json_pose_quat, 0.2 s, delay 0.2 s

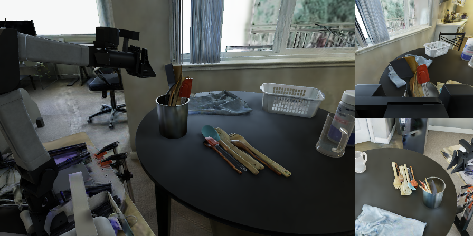R 461 113 280, 97 0 -23, -1 -100 -2, 36. Camera 4 -559 498, 59 67 -45, 74 -67 -1
{"arm": {"position": [0.461, 0.113, 0.280], "rotation": [0.007, -0.784, 0.010, -0.621], "gripper": 0.036}}

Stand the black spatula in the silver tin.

{"arm": {"position": [0.459, 0.111, 0.256], "rotation": [-0.009, -0.801, 0.015, -0.599]}}
